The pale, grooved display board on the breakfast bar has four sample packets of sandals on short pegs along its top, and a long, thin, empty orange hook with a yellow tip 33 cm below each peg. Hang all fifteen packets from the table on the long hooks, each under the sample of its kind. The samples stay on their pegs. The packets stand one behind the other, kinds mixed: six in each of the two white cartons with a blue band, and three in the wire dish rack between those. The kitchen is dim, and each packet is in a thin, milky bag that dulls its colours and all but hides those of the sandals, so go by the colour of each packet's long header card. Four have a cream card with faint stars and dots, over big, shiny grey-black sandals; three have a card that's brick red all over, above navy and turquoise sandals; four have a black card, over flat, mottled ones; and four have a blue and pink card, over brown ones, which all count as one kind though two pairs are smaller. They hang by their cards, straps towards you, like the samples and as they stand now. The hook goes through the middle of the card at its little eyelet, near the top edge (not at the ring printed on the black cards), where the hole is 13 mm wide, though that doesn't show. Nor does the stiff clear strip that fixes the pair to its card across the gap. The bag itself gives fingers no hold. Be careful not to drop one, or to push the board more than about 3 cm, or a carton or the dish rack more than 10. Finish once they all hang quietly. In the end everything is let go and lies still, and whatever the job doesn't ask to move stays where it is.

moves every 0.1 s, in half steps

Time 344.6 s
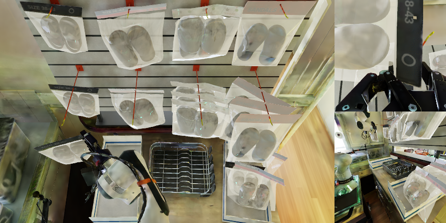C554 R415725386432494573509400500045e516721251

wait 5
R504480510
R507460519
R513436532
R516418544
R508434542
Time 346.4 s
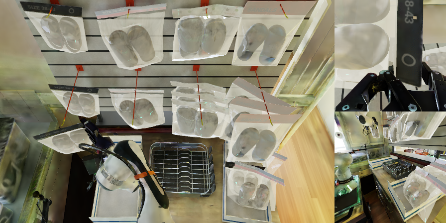C554 R417713392430492571509400498045e516721256

R493496516494502499490
R492498514
R493500511
R495500508
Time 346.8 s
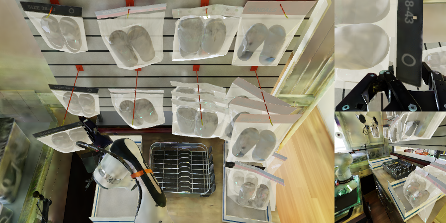C554 R416712394431494572508400500045e515721258

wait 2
R503500498
R502500496
R502500496
R502500496
R502500496
R502500496
R502500496
R502500496
R500500500
R498500504
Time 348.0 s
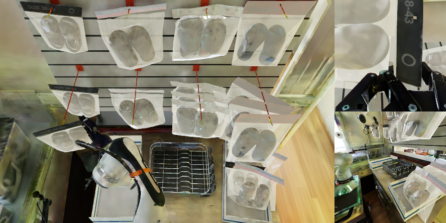C554 R416712394431494572508400500045e514721259

R494500509
R488500515
R488498515
R486500518
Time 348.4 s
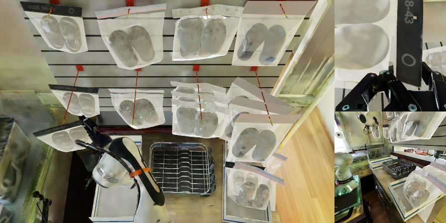C554 R416712395431495572508400500045e514721259

R486500523
R486500523
R489500524
R492502524
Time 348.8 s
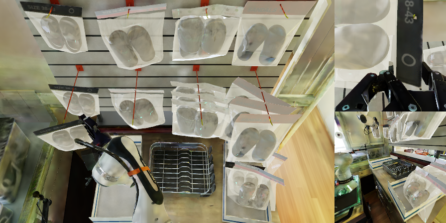C554 R416713397431495573508400501045e513721260

R493502523
R491500520
R491498515
R492496514
